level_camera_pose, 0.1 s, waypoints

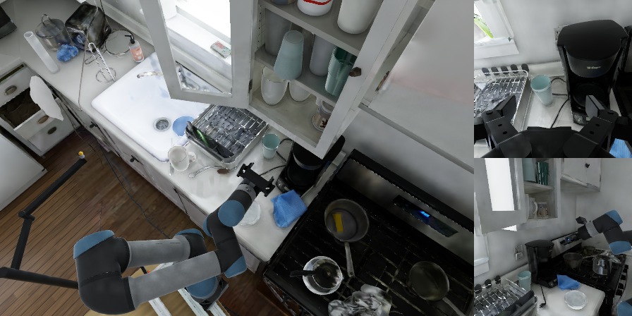R 97 1076 493, 41 51 76, 81 17 -56, 85. Camera 1457, 0 89 46, 100 0 0
R524769373541551576581517444085

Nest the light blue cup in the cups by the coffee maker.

R523752380549537579581513443085
